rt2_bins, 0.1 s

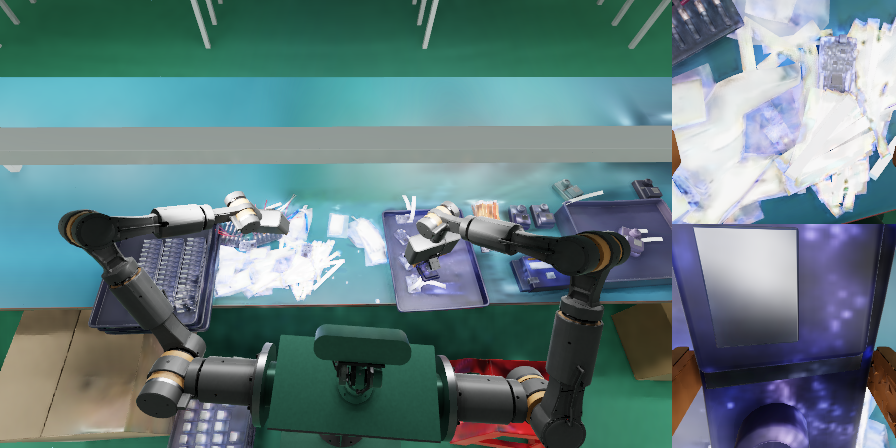R 391 -209 173, -1 0 -100, -39 92 0, 53. L 456 261 184, 24 -17 -96, -9 -98 16, 65. Camera -92 40 1170, 51 2 -86, 6 -100 1

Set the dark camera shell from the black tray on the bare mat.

0 127 149 118 130 127 118 119 136 113 113 136 138 126 47
